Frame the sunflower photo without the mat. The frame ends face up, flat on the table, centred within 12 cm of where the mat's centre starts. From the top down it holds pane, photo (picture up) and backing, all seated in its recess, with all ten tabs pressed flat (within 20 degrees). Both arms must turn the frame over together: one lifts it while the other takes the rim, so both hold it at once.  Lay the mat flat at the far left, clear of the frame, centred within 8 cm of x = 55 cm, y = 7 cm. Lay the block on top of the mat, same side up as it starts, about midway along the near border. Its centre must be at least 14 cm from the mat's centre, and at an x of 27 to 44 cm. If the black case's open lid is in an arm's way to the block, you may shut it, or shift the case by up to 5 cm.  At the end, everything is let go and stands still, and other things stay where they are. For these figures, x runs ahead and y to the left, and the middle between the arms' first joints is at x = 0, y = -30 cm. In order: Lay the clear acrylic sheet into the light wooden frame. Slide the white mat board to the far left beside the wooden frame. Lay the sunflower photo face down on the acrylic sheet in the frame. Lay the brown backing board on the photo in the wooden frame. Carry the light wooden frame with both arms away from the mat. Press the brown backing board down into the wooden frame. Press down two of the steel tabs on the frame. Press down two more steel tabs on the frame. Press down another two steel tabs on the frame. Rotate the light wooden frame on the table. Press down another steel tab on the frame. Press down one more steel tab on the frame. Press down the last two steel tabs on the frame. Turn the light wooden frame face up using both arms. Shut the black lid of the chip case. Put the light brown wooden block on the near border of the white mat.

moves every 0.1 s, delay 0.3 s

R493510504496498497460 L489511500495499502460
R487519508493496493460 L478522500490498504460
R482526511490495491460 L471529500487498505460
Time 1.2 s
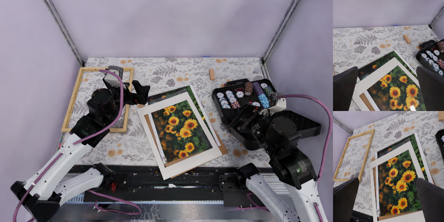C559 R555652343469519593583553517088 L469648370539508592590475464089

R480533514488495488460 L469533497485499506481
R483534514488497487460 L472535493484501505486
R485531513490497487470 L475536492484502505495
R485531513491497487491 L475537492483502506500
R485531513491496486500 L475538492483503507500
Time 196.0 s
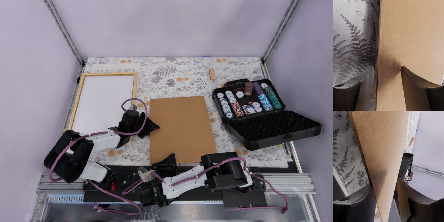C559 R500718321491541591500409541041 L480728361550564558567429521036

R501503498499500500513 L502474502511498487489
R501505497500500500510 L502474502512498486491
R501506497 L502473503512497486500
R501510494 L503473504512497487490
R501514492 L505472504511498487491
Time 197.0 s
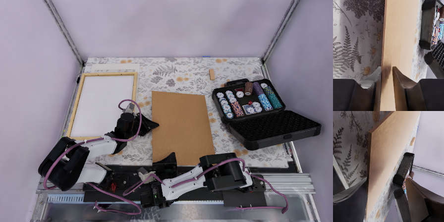C559 R500720319491541591500409541055 L482719362558546567554417510016

R504508477497501499500 L503480503503497497493
R508509481497502498500 L501486504502497500495
R507510480497503497500 L500488504502497501495
R506511484498502497500 L499490503502497501500
R506511485498502497500 L498492503502497501496
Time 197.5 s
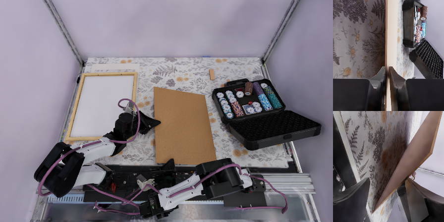C559 R499720312489541590501409542055 L486710362563537568547412504005

R507513486498502498500 L499491503502497501496
R506513485498502499500 L499490504502497501496
R505513485497502499500 L499490503503497501496
R505511486498502498500 L499491503503497501497
R505510487498503498500 L498492503503497501497
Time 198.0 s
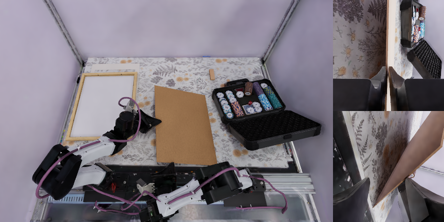C559 R499719307489542590501409542055 L487708362563537568547412505004

R506510490499502497500 L498492504503497501497
R507511492499502497500 L498493504503497501497
R507511495499502497500 L497494504503497501497
R506511496499502497500 L497495503503497501497
R506511496499502497500 L497495503503497501497
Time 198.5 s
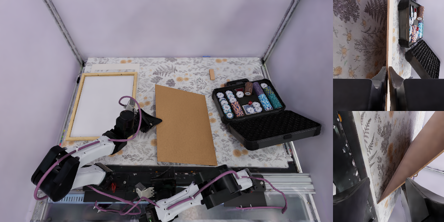C559 R499719304489543590502410543055 L487706362563537568547412505004

R506511496499502497500 L497495503503497501497
R505509497499501497500 L497496504503497501497
R503506497 L497497504502497501497
R501502499 L497498505502498501497
L497499505502498501497
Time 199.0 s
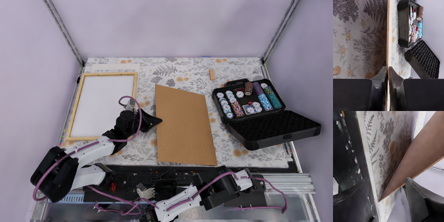C559 R500721303491544589500410544055 L487705362563537569547412505003

L497499505
L497499504
L497499504
L497499504
L497499504
L498500503
L498500502
L499500502
hold
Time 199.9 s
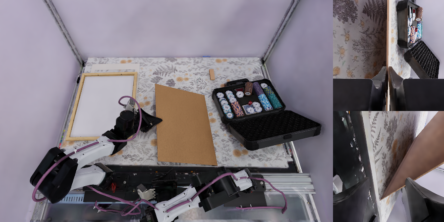C559 R500722303492545589500411545055 L487705362562537569547412504003

hold
hold
hold
hold
R510485498 L502490499499500505498
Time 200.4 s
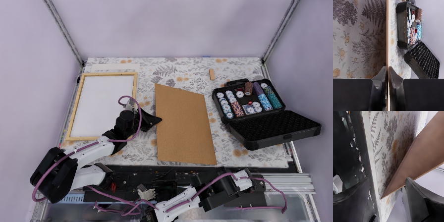C559 R500722303492545589500411545055 L487704363562536570547412503003

R520470495 L505478499498500510498
R527460494 L508469498497499515498
R530453492 L508468494496500517498
R525459494 L504469492494502521498
R523468497 L499467493493503523498
R518481500 L498478492493504518498
R513488501 L498482491492505519498
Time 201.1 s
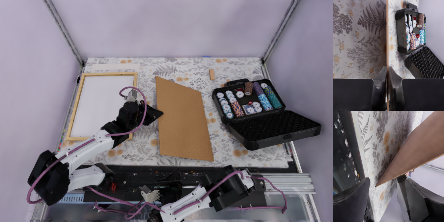C559 R506712300490544589499410544055 L489692366553543573561421503003

R510492500 L499485488491506519498
R508493500 L499479489491507524498
R507493500 L497477490492508526498
R515491509493504506460 L492481490492507527498
R521490519487507510460 L489485489492506527498
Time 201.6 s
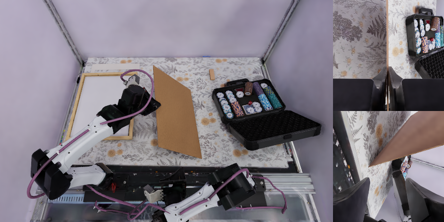C559 R509709300491543590498410543055 L487677369539556573580440503003

R525490527482509514460 L489490488492506526498
R522493530479510516483 L489493488492506525498
R519499530479509516489 L490497489492505524498
R517502527479507514500 L491499490493505523498
R514503525479506514500 L493488490494504519498
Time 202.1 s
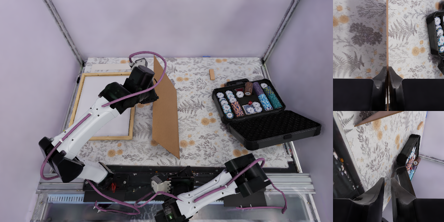C559 R518703307493554584513417554000 L483667371521568570596471499003

R512502524479505514500 L494474490495504515498
R504503516484502511500 L496476489495503509498
R504503517484501511500 L488476490495502505498
R504502519483501511500 L480481489494502504498
R508502522481502513500 L470489495493499503498
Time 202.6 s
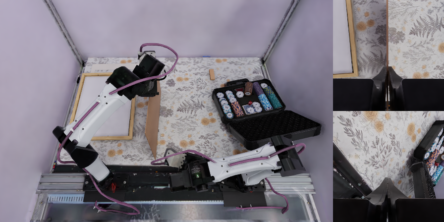C559 R529701319492571570535436569000 L480658374506572569600497494003

R509498525482503514500 L463496503494495500498
R501499517485500512500 L467504504494494498498
R499500517485498511500 L469505503494494495498
R499501518485498512500 L472503503495495493498
R498499518486498513500 L477501500496496491498
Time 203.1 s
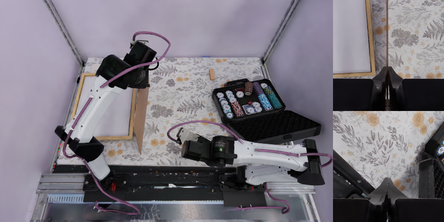C559 R537699328488583555552458575000 L465653378495573568600508499003

R499496521487499515500 L475499502498495490498
R497494522487498516500 L475498503499495489498
R494493522489497515500 L481497504500496488498
R495489526490498516500 L480496508501495488498
R494487528489497517500 L480496510501495488498
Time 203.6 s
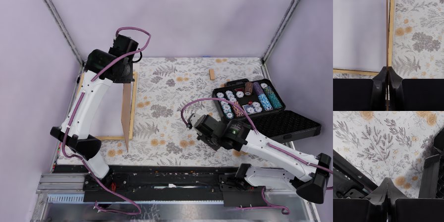C559 R544701333484590540561477576000 L451654381487575565599511507003

R495488526490497516500 L485497510501496488498
R493491520494495512500 L482496512502495488498
R487493511498492509500 L482495516503495488498
R484493507501492507500 L487495517503496488498
R486493510502494506500 L484496521504496488498
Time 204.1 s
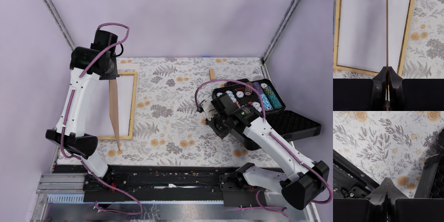C559 R549699341476593528570497571000 L435654385480576562598511518003

R488492511503496505500 L483499522503496489498
R488492512504496505500 L487499521503497488498
R490493511504497504500 L484497522504496489498
R493496510503498503500 L483497523504496489498
R495498507502499502500 L487498520504496489498
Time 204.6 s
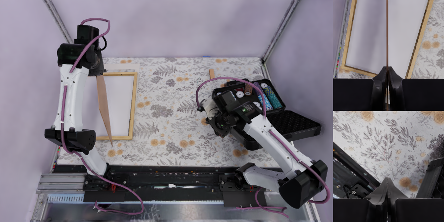C559 R547698341471592525566501575000 L421653390474576560596511527003

R497499505 L487501520504495489498
R499499502 L491505517503495489498
L495506517503495489498
L502504514503497489498
L504503513504497489498
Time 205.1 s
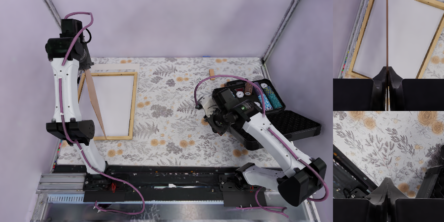C559 R545697343468591526564501577000 L408653397469575559593510536003

L505502510504497489498
L505502509504497489498
L505502510504497489498
L506502510504497489498
L507503509504497489498
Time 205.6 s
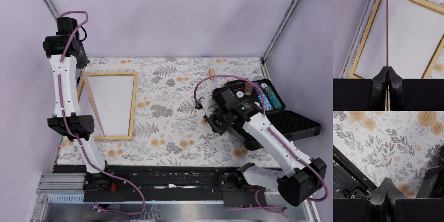C559 R545697343468591526564501577000 L403654400466575557591510540003

L507503508504497489498
L507502508504497489498
L509502508504497489498
L511501507504498489498
L513502505503498489498
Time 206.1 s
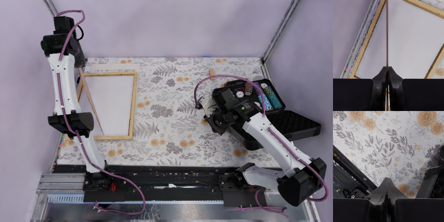C559 R545697343468591526564501577000 L400655402465575556590510543003

L514501503504499489498
L514500503504499489498
L514501503504499489498
L514499503504499490498
L512499503504499491498
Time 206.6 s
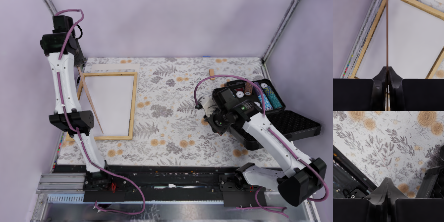C559 R545697343468591526564501577000 L399656403465575556590510543003

L509498502503499493498
L506498501502500496498
L503498500
L501498499
L500497499
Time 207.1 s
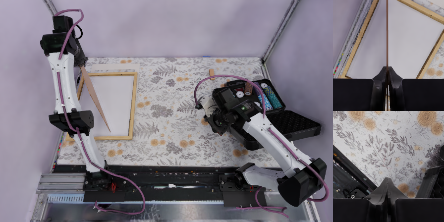C559 R545697343468591526564501577000 L402656404470576558589501545003

L499498499
L499498499
L499498499
hold
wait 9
L499505500
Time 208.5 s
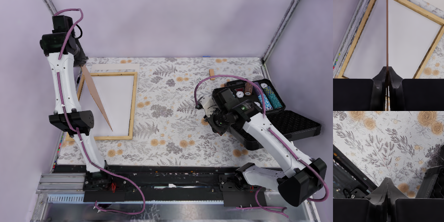C559 R545697343468591526564501577000 L403656404471576558589500545003

L499509501
L499509501
L499507504
L498505507504499500498
L498509507503499500498
L499508506
L499508506
L499509505
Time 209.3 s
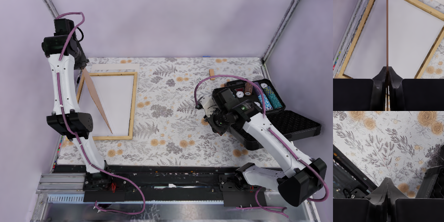C559 R545697343468591526564501577000 L403659403471577557589501545003

L499511505
L500510504500500500514
L500510503500500500509
L500509503500500499508
L500512501
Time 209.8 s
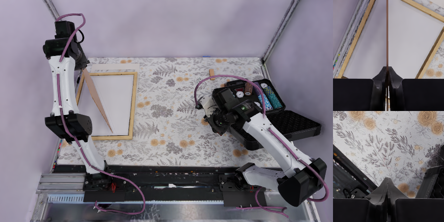C559 R545697343468591526564501577000 L402660403470575559589500545003

L500512501
L501513501497500499500
L501514501496500499500
L501514501496500499500
L501513501496500499500
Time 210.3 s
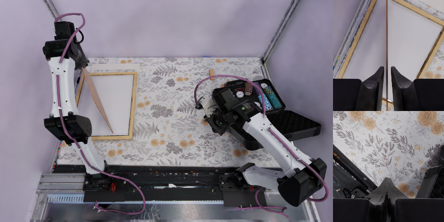C559 R545697343468591526564501577000 L402659404470573561589500545012

L501511501497500499500
L501507501498500499488
L500506501499500499488
L501503502499500499494
L500503502
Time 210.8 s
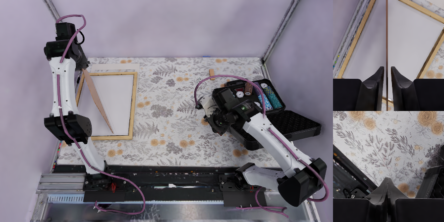C559 R545697343468591526564501577000 L402662404470575559589501545006

L500503502
L500503502
L500503501
L500502502
L500503501
L500502501
L501502501
L501502500
L500502500
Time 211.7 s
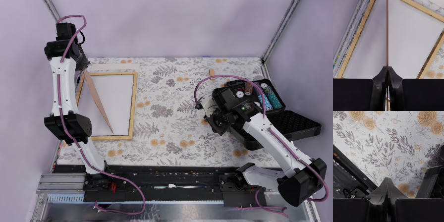C559 R545697343468591526564501577000 L402662404470575559589501545003

L500502499
L500502499
L500499499
L499497499
L499495499
L499492498500501500498
L500492496
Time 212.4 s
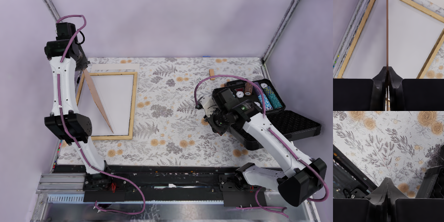C559 R545697343468591526564501577000 L402662405470575559589501545003

L500493494
L501493494
L501493494
L501493494
L501493494
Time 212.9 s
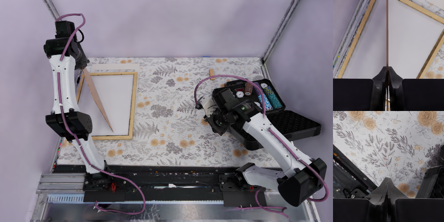C559 R545697343468591526564501577000 L401662405470576558589500545003

L501493494
L501494494
L501494495
L501494495
L501494496
L501494496
L501494496
L501495498
L500495499
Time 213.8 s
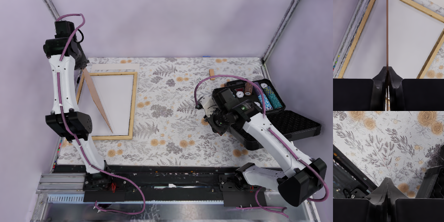C559 R545697343468591526564501577000 L401662405471576558589501545003

L500496501
L500496503
L500497504
L499497505
L499497504
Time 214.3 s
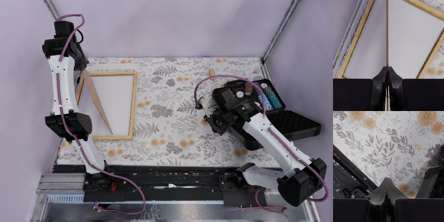C559 R545697343468591526564501577000 L402661403471577557590501544003

L499497504
L500497504
L499497504
L499498504
L499499504
L499500503
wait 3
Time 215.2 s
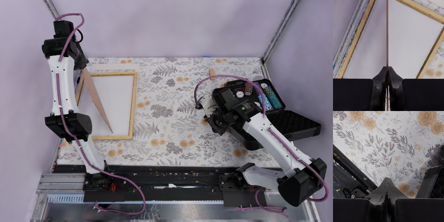C559 R545697343468591526564501577000 L402660404471576559590500544003

hold
L498502500
L495502500499501500498
L492503500499502500498
L490503500499503500498
L480503502499507502498
L471503503498511503498
L467502504498515504498
L467503506497517505498
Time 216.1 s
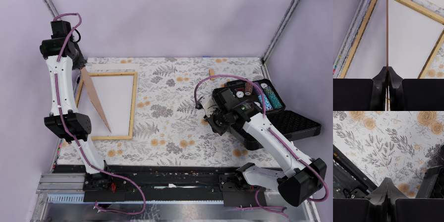C559 R545697343468591526564501577000 L399660404472576559590500543003

L473504509497520506498
L479508511496522506498
L486513508495521506498
L491512506495521506498
L495511505496518506498
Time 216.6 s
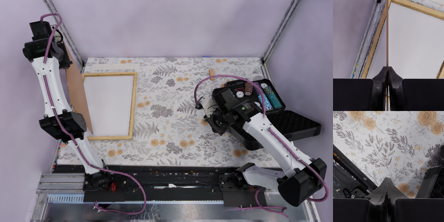C559 R545697343468591526564501577000 L385658403475574563595507530003

L497512504496517506498
L501513504497514506498
L503511503498512507498
L506506501499510507498
L505506501498508506498
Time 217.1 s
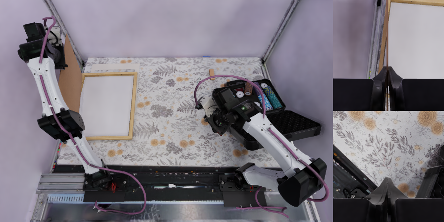C559 R545697343468591526564501577000 L382661404482575564598515511003

L506507502498506506498
L507507502498505505498
L510508502498504505498
L510508502498504506498
L511509502498503506498
